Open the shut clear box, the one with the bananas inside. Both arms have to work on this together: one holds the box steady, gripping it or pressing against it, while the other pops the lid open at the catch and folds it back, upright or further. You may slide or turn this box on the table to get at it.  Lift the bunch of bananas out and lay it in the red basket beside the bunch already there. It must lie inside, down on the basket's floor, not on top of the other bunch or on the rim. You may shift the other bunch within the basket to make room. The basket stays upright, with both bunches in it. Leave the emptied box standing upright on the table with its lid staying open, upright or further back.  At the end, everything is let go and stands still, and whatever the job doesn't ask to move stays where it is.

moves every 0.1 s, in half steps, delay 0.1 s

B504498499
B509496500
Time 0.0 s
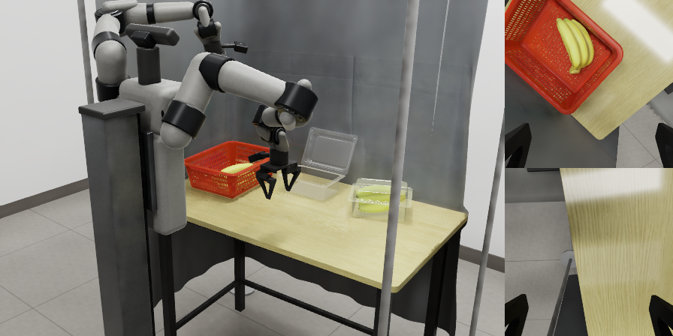C520 R521667645499600497569502572089e526577572 L477595720521595523509522403089e394543695

B513494500
B516493500
B517492500
B518492500
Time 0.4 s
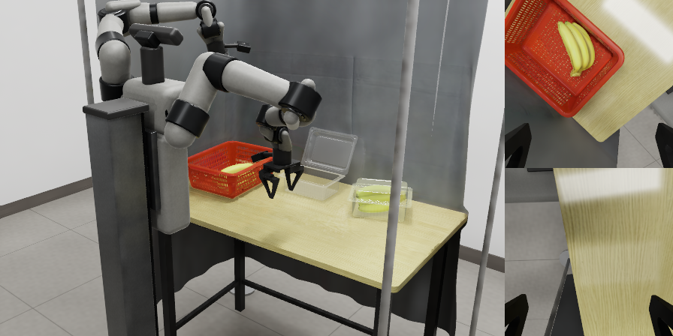C520 R524667647499600497569502572089e529577573 L480595722521595523509522403089e397543696

B518492500
B518492500
B518492500
B517492500
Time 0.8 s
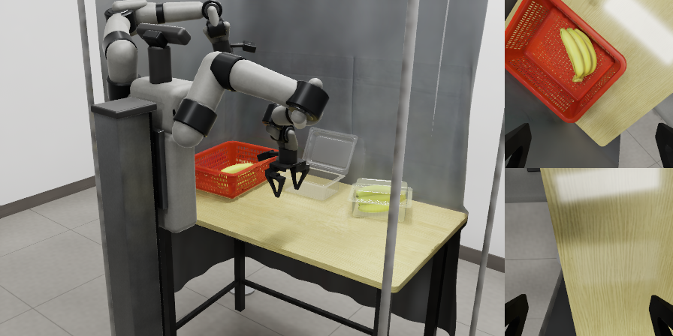C520 R528667649499600497569502572089e533577575 L484595724521595523509522403089e401543698

B517492500
B517492500
B518492500
B518492500
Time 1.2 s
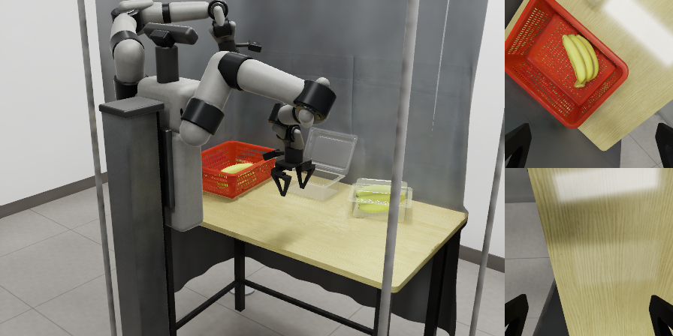C520 R533667651499600497569502572089e538577577 L489595726521595523509522403089e406543700

B518492500
B518492500
B517492500
B517492500
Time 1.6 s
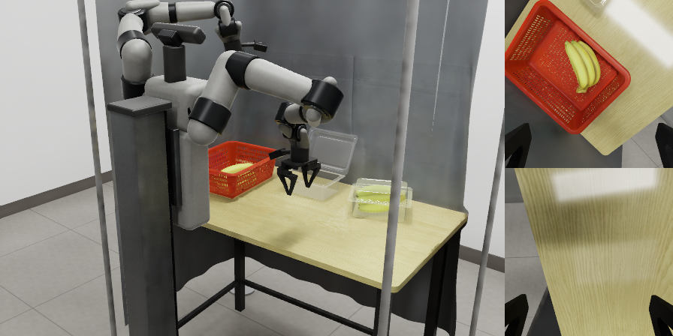C520 R537667653499600497569502572089e542577579 L493595728521595523509522403089e410543703

B517493500
B517493500
B518492500
B518492500
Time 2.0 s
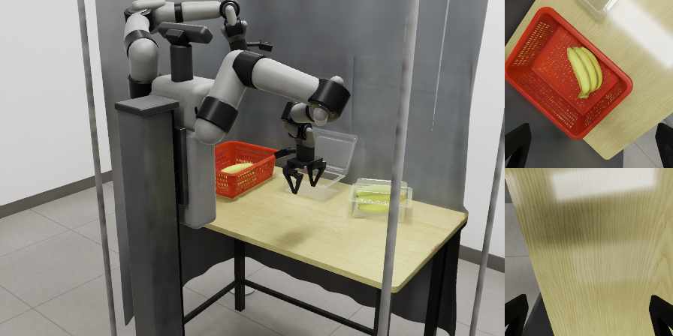C520 R542667655499600497569502572089e547577581 L498595730521595523509522403089e415543705

B518492500
B518492500
B517492500
B517492500
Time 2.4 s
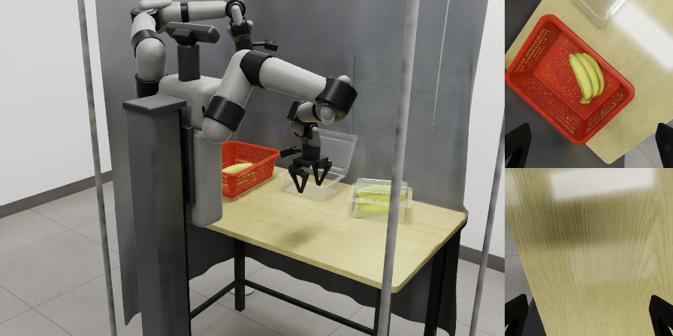C520 R546667657499600497569502572089e551577583 L502595732521595523509522403089e419543707

B517492500
B518492500
B518492500
B518492500
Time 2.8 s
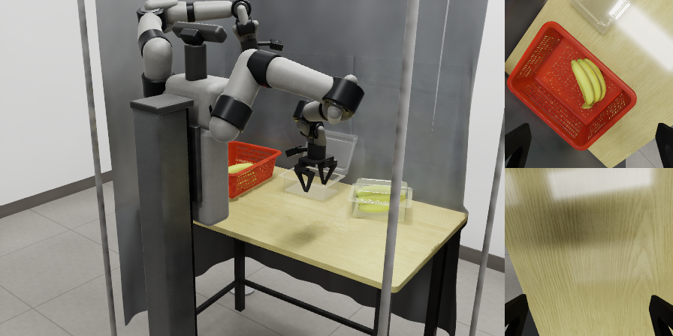C520 R551667659499600497569502572089e556577585 L507595734521595523509522403089e424543709

B518492500
B517492500
B517492500
B517492500
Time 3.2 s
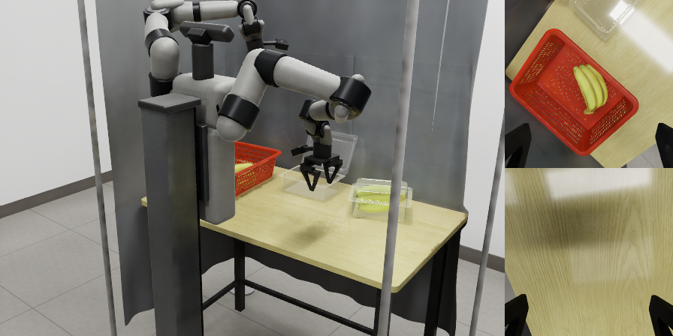C520 R556667661499600497569502572089e560577587 L511595736521595523509522403089e428543711

B518492500
B518492500
B518492500
B518492500
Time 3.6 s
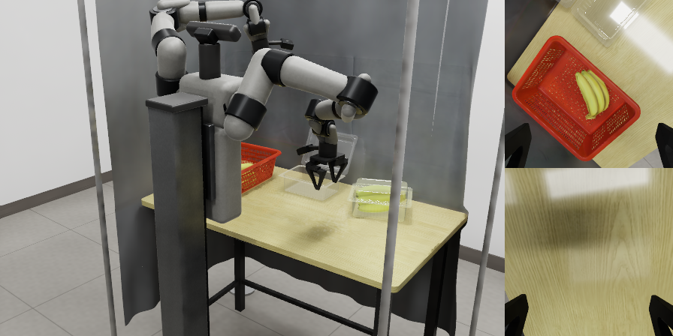C520 R560667663499600497569502572089e565577589 L516595738521595523509522403089e433543713

B517492500
B517492500
B517492500
B517493500
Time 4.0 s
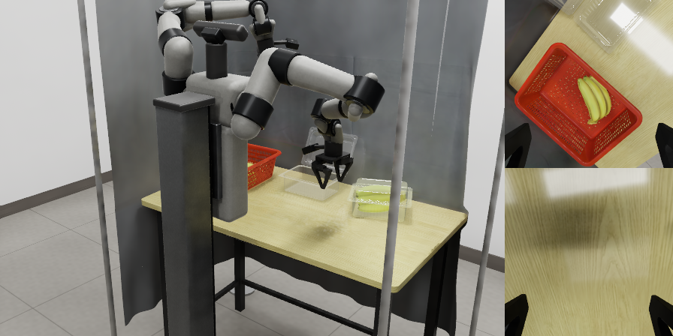C520 R565667665499600497569502572089e569577591 L520595740521595523509522403089e438543715

B518493500
B518492500
B518492500
B518492500
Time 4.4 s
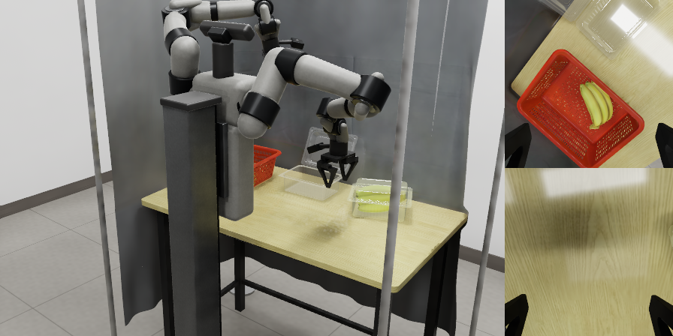C520 R569667667499600497569502572089e574577594 L525595742521595523509522403089e442543717

B517492500
B517492500
B517492500
B517492500
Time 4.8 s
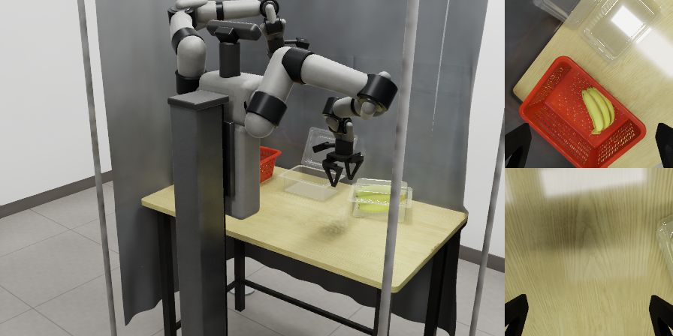C520 R574667669499600497569502572089e578577596 L529595744521595523509522403089e447543719

B518492500
B518492500
B518492500
B518492500
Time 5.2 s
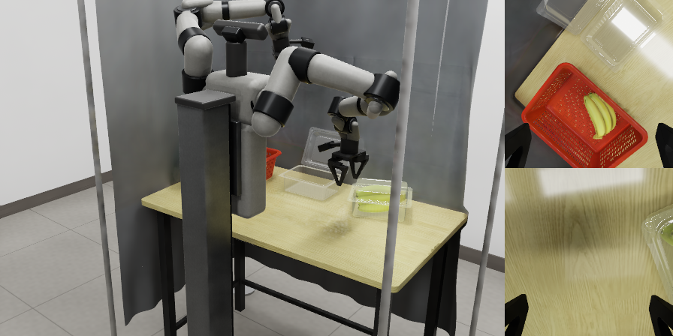C520 R578667671499600497569502572089e583577598 L534595746521595523509522403089e451543721

B517492500
B513494500
B508496500
hold
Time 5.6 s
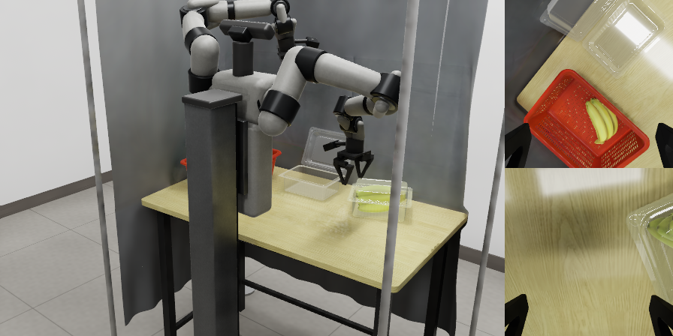C520 R582667673499600497569502572089e587577599 L538595748521595523509522403089e455543723

hold
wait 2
R513504512507506502494 L500508494497498497500
R528506523514512506494 L503516489493496495500
R553512536523520511483 L504528480488492489500
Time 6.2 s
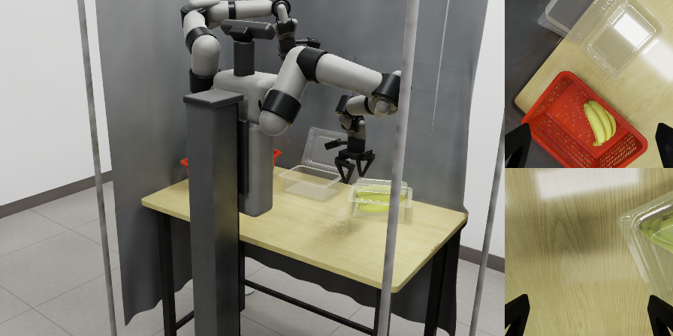C520 R584666676498600501571500571085e588578599 L539596747522595521510520402089e455542723

R564518542529528514486 L507530478485490486500e485480471
R571520547532530515480e504514499 L503534476484488488493e485478468
R565522546532528517488e505518503 L508524476487490485493
R571514552533528516480 L513522472485490484493
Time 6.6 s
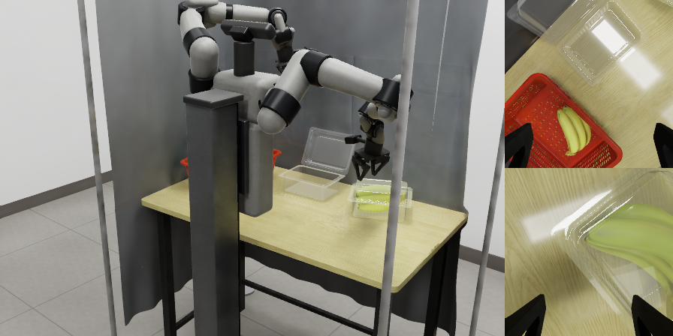C520 R598669685491597523583494556060e589581598 L540604743528595512518507402084e453540719

R569512559535528515487 L504534475485488486500
R562520555533528516480 L503538479484488488494e488492481
R559522552532528517487 L504538475482490486500e491488478
R562518555533528516480 L509530474484490485495
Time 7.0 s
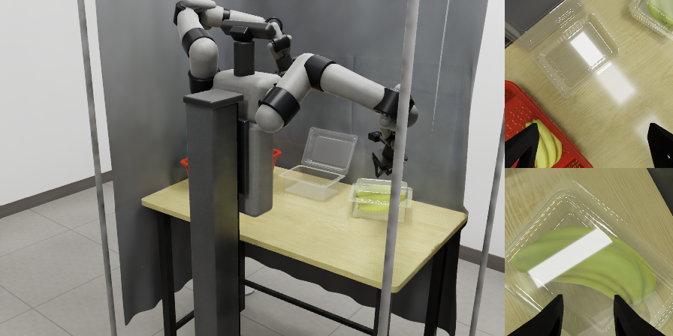C520 R613670697489587548593492536033e590588600 L540612737536593504526494404076e451541718

R563516559533528516487 L516522470485490484500
R562520557534528518484 L506536473482490486495
R559520557534528518491 L501542477481488488500e490506498
R540534550528524513490 L501540475481488488494e492504497
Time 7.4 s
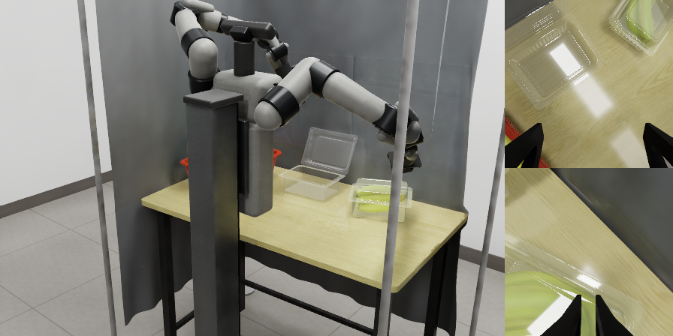C520 R627672708492572569599496515007e591599605 L543618732546589497531480407070e449541717

R521544545524520508500 L506534471484490488500
R505554541520516504500 L515528468483490483495
R502560536517516504500 L506540473481488485500
R487542506510510502500 L499546472481488488495
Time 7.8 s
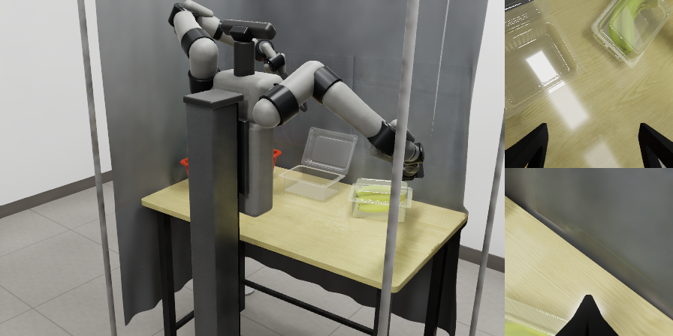C520 R633679717500558581600499501000e590611610 L545624727555583491535467412063e447543717

R470536473 L506538471481490488500
R458538444 L507536472480490486495
R456538432494502505500 L504540472480488486500
R453540426494502505500 L502542472481488488494
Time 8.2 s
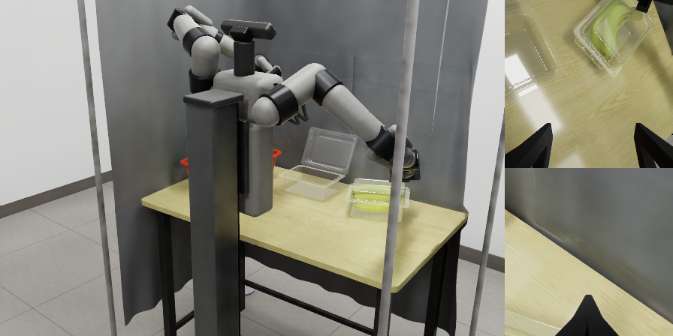C520 R630679716503553585600498498000e589613607 L546632721564576485538453420057e446547721

R456540424493500504500 L503538470481490488500
R458540422491500505500 L504538472482490486495e491544526
R456542421490502506500 L504540472482490486500e491550529
R455542422490502506500 L503542473480488486495
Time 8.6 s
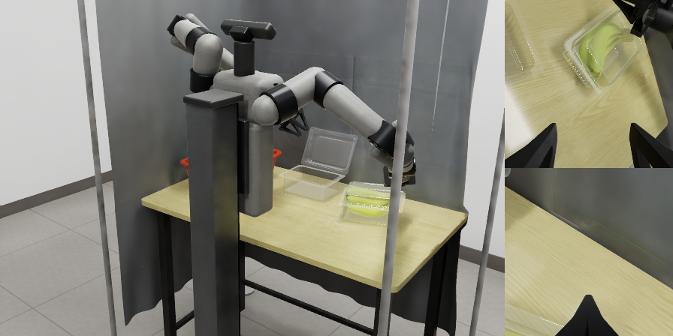C520 R623679706503552585600497498000e588607598 L547640716572567481538440430050e445554725

R452542422491502505500 L504540475481488488500
R452540422491502505500 L503540470481490488494
R454538421490502506500 L505540469482490486500
R468510443488502508500 L506540465482492486495e500560524
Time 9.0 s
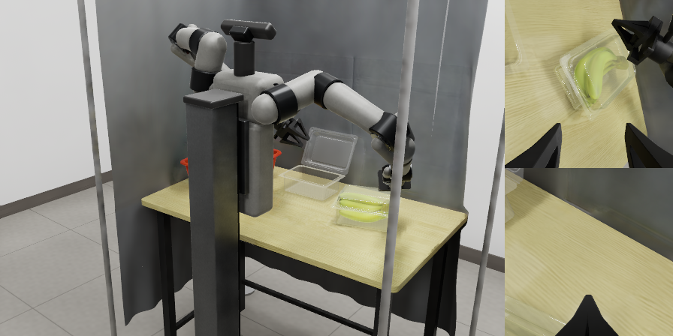C520 R617679696503551586600497498000e587600592 L548647712580557481537428441043e446562729

R482482468490502506500 L505540463481492488500e499566525
R475472460496502501514 L505538469480488486495
R468466449503504497511 L501540475481488488500
R448484418506508498525 L504542472481490488494
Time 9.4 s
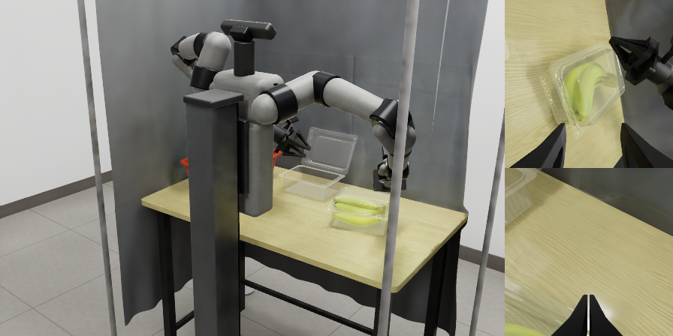C520 R610676688502554584600500497006e586590588 L550654706586547480533418453037e446573733

R437500399507510499517 L507542475481492488500
R424512388506508500527 L507542475481490488495e504574510
R427508391506508500519 L508542476482490486500e501580507
R430502397508510500527 L511552477481488485500
